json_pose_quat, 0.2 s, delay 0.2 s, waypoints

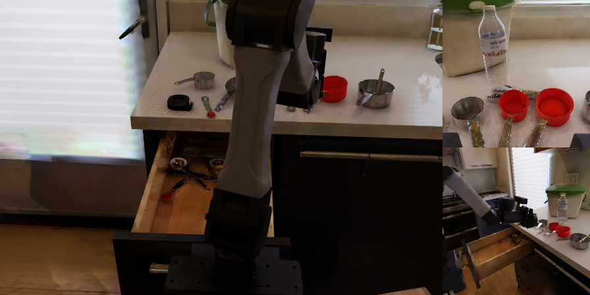R 493 -130 91, 97 -10 -20, -11 -99 0, 31. Camera -543 -15 553, 85 5 -52, 6 -100 0
{"arm": {"position": [0.493, -0.130, 0.091], "rotation": [0.033, 0.774, -0.042, 0.631], "gripper": 0.031}}

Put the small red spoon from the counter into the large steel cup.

{"arm": {"position": [0.475, -0.057, 0.075], "rotation": [-0.013, 0.761, 0.014, 0.649], "gripper": 0.032}}
